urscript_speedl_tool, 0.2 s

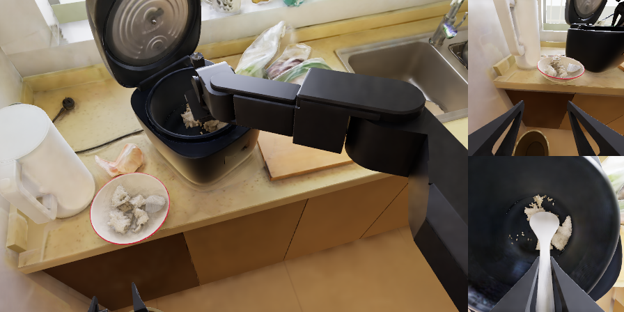R -55 596 523, -11 93 35, 93 -3 38, 16. L -227 683 138, -33 24 91, 94 0 34, 70. Camera 773, 0 83 56, 100 0 0

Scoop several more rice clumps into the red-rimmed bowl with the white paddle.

speedl(in_tool([-0.022, -0.053, -0.016, -0.07, -0.25, 0.12]), a=5) # right
rq_move(255) # right
speedl(in_tool([0.000, 0.000, 0.000, 0.00, 0.00, 0.00]), a=5) # left
rq_move(75) # left
